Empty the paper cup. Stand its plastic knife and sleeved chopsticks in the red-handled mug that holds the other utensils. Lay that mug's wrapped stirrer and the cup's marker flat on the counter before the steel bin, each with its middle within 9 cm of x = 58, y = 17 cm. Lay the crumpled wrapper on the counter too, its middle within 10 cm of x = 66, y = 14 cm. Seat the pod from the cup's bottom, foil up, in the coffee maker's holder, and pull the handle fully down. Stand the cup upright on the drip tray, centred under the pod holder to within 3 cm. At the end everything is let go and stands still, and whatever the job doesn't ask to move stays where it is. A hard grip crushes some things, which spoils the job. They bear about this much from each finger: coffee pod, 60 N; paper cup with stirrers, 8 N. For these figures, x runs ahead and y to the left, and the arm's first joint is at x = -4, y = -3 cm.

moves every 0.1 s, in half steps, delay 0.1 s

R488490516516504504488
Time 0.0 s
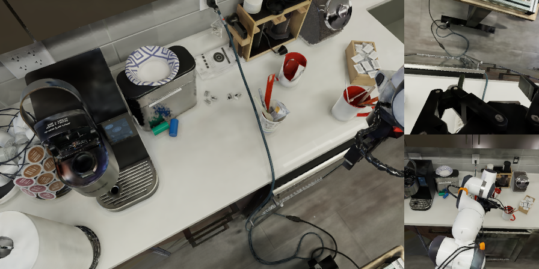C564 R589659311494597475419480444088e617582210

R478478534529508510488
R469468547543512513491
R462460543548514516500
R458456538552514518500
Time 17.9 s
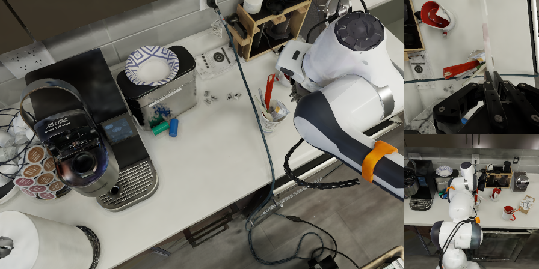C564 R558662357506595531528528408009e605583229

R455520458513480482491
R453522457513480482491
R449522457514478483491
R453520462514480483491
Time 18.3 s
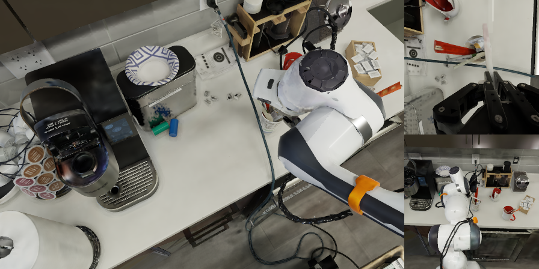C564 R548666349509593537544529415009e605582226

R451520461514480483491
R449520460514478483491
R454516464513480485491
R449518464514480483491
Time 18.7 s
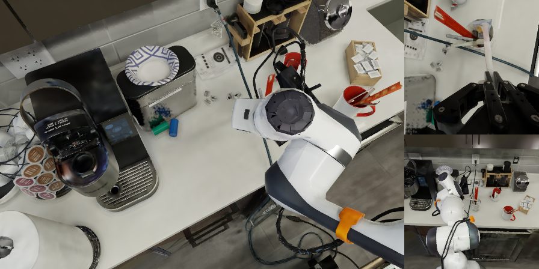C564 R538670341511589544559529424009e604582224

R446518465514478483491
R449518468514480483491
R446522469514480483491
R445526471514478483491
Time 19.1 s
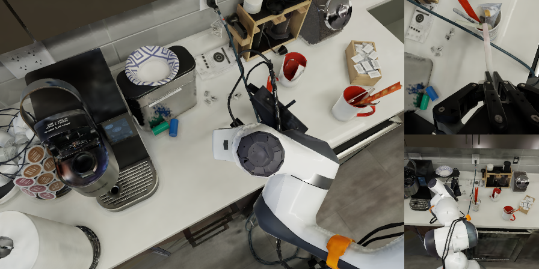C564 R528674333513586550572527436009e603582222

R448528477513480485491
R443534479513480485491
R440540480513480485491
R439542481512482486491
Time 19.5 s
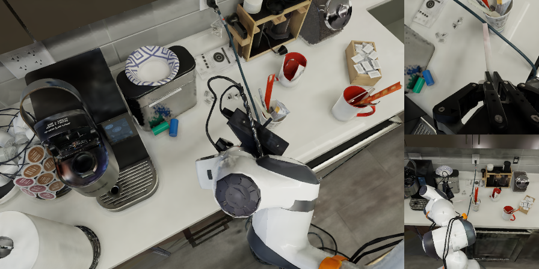C564 R521678326512582556581524447009e601582222

R437546482512482486491
R434550483512482486491
R432552482512482486491
R450538495509490492491
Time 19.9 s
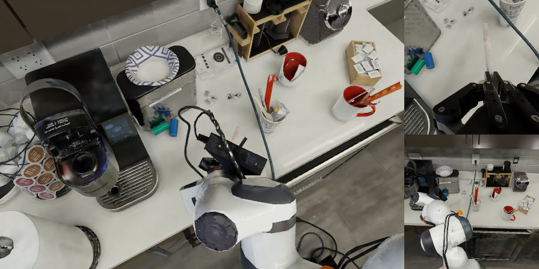C564 R510686318511578562590518461009e596583224

R451540497509490492491
R448542498512488491491
R438548495514484487491
R447540500512490491491
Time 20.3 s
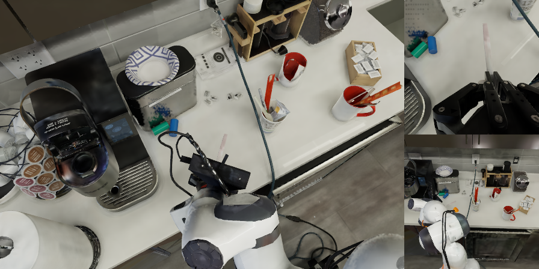C564 R504693313509575566595514472009e591584226

R443544499512490491491
R440544500513488489491
R435548497514486487491
R446536506512492491491
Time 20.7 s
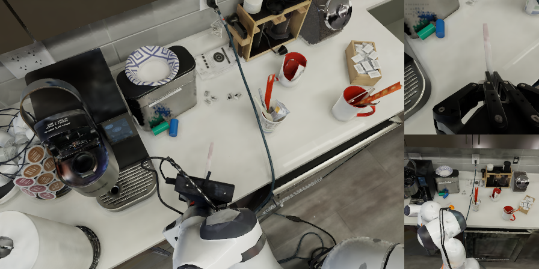C564 R496701307505572569598509483009e585586229

R444540505515492490491
R440544505516488488491
R436550503516486488491
R448538510514492492491
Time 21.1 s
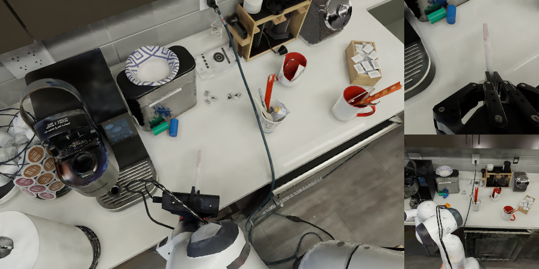C564 R490708302503570572600503494009e579589232

R461540519512500495491
R471536527512504500491
R476536530511506501491
R478534531510508503491
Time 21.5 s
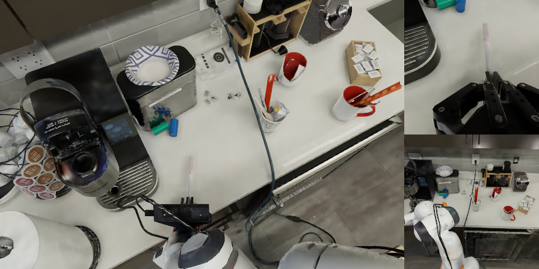C564 R486715299501568573600499499009e573592234

R479524532510508503491
R481518533510508503491
R483514534510508503491
R486512533510508503491
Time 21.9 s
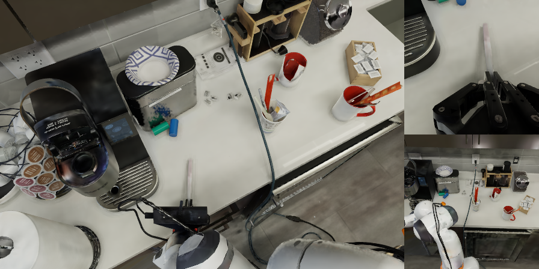C564 R485720299501569573600499499009e570595236

R486514533510508503491
R486514533510508503491
R487514534510508503491
R487510534510508503491
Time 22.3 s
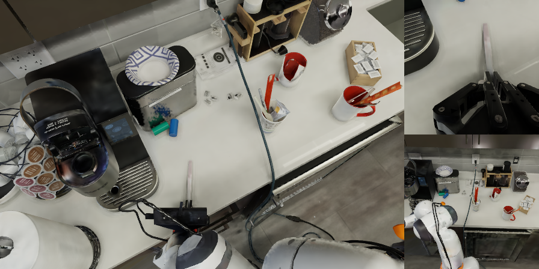C564 R485722299501569573600499499009e569596237

R487504534510508503491
R487502534510508503491
R487500534510508503491
R487500534510508503491
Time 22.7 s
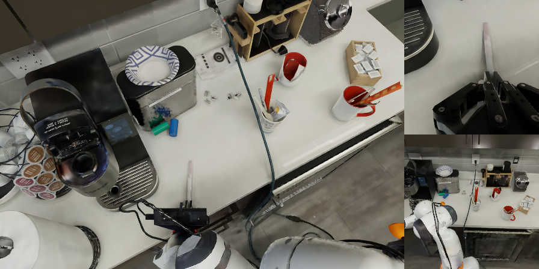C564 R485723299501568573600499499009e568596237

R487500534508508502491
R489500531508506502491
R492500523504504500491
R496500511
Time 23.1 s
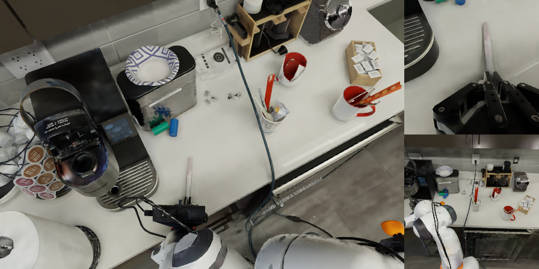C564 R484723302503566575600500496009e566598238

R498498503
R501496498
R502496497
R504496498
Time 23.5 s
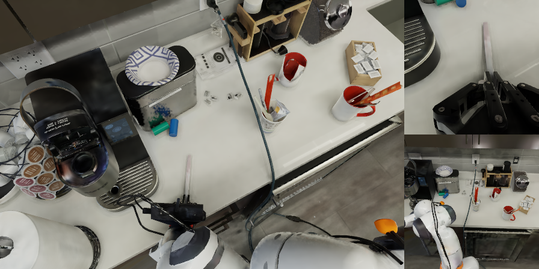C564 R483724303503565575600500496009e565599238

R504496498
R505496499
R505496499
R505496499
R505496499
R505496499
R505496499
R505496499
R505498499
R506500497
R504500498
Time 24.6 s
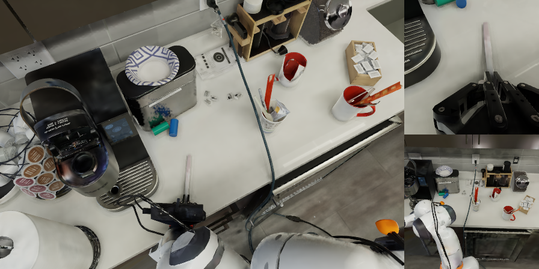C564 R483723303503565576600500496009e565598238

hold
hold
hold
hold
R501502498500500500517
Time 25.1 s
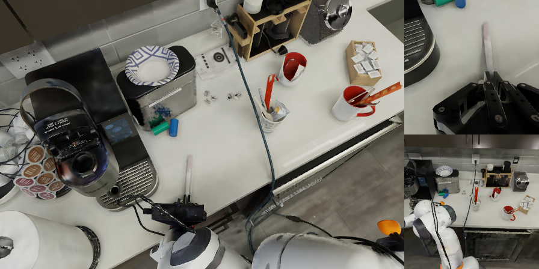C564 R483723303503565576600500496009e566598238

R501502498500500500517
R500502500500500500516
R498500499500500500508
hold
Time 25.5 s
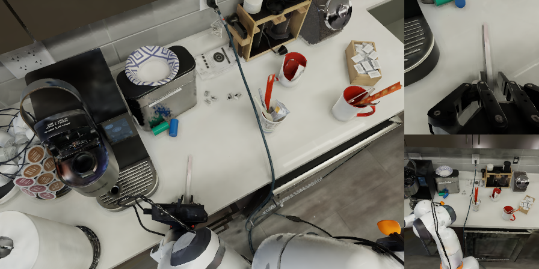C564 R483723303503565576600500496026e566598238

hold
hold
hold
hold
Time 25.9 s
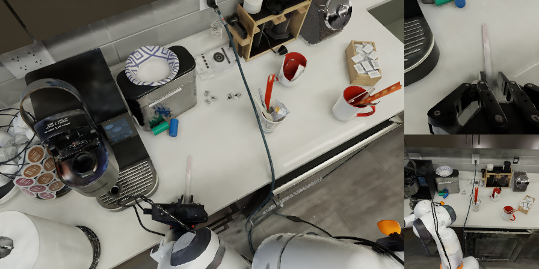C564 R483723303503565576600500496026e566598238

hold
hold
R501462489
R504422477
R523412500501506491500
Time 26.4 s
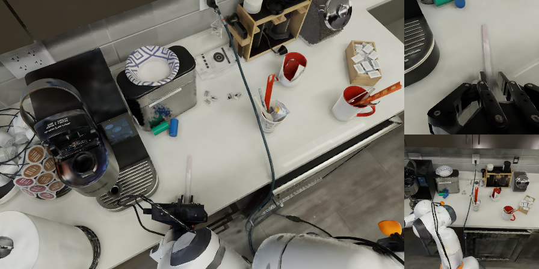C564 R483722303503566575600500495026e566597238

R544418528502510480500
R557438549503514474500
R561460563503516471500
R558472575502516473500
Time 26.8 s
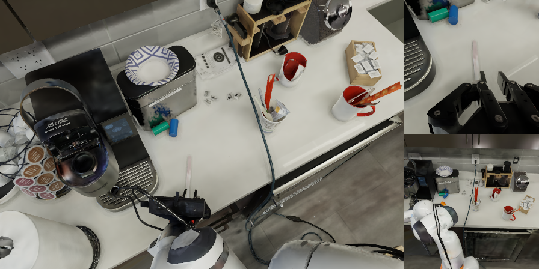C564 R488710305513564576599492490026e571594235

R555476582502516473500
R537484568500512479500
R535486568501514478500
R536486569501516475500
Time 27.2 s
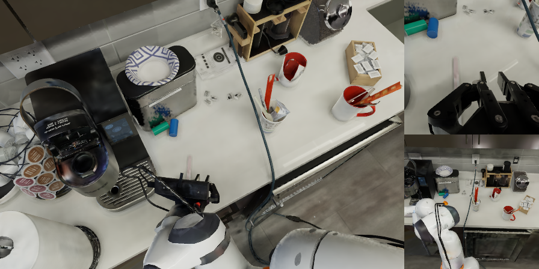C564 R497704315526561575597481483026e572593236

R540486578502518473500
R527494566500514479500
R526494570500514479500
R532492573500514477500
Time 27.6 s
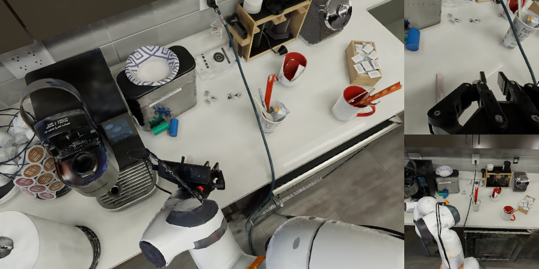C564 R504700324538557573592471475026e571595238

R538488582500516472500
R527494569500514479500
R528494571501516478500
R532492573501516478500
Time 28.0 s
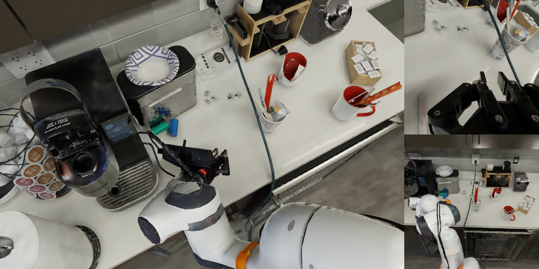C564 R511697333548551571587461469026e569597241

R538488582502518473500
R527494569500514479500
R529492574501516478500
R532490576502516476500
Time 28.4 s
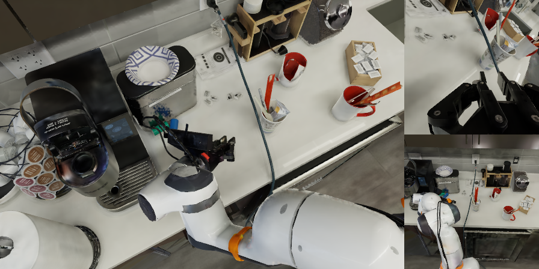C564 R518693342559545567580452463026e566601245

R537486581502516473500
R527490573501514478500
R523492568502512480500
R517492563504510481500
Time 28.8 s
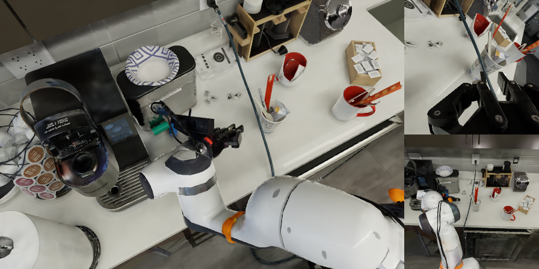C564 R524690351568539562571444457026e564605249

R516492557504508481500
R511494553504508484500
R509496549503506486500
R505496544505504487500
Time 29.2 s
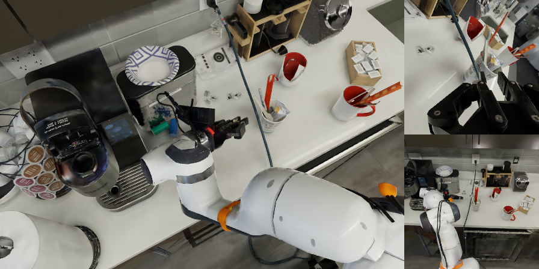C564 R528689356573535559565440454026e562608251

R504496541505504487500
R503496539505502487500
R503496539504502489500
R503496539506502490500
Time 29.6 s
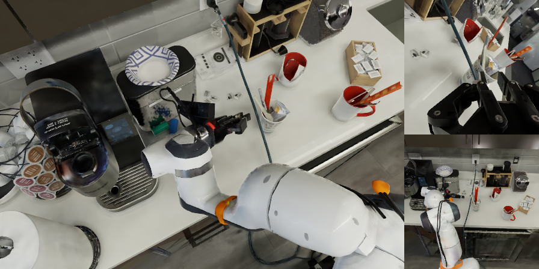C564 R530688359576532557562438453026e560610253

R501498535506502490500
R499500530505500491500
R495502525505500491500
R494502522504498493500
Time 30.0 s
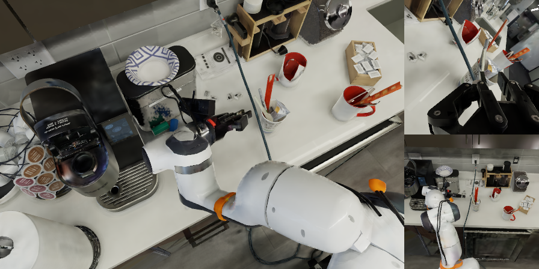C564 R531687361577531556560437452026e560612254

R494500522506498494500
R494500522506498494500
R496502519505500496500
R498504512
